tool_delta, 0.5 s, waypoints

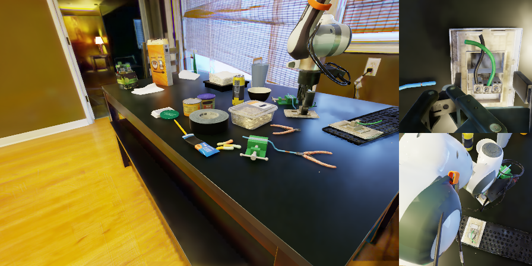R 421 305 773, 0 100 -1, -22 -1 -98, 66. Camera 327, -2 45 89, 100 5 0

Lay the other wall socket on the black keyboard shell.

R498498501500499500501
